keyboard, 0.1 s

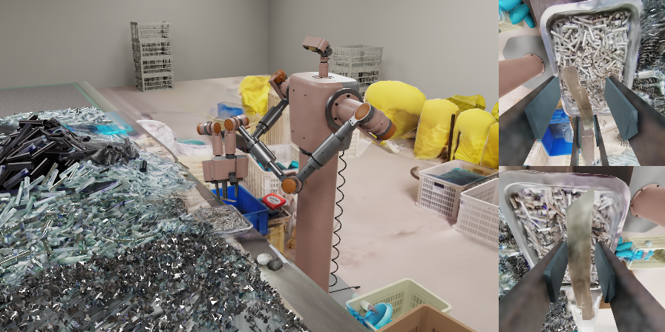R -116 770 1738, 8 97 -21, 91 1 42, 26. L -78 724 1650, -2 100 -1, -95 -2 -31, 43. Camera 844, 0 34 94, 100 0 0

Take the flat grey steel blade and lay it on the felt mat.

R> d3 s3 e2 x26 L> a1 f2 w4 x1
